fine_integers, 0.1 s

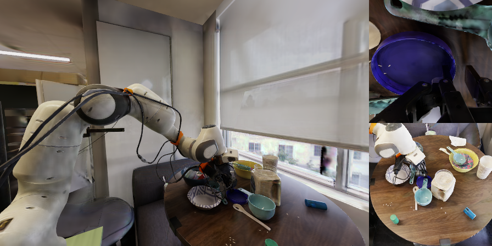R 692 9 21, 35 -3 -94, 8 100 0, 23. Camera 214 -458 403, 44 90 -8, 90 -44 -2
69163,915,2077,1117,27788,-234,2332

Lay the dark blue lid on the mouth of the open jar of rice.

68636,706,1806,1120,27774,-223,0
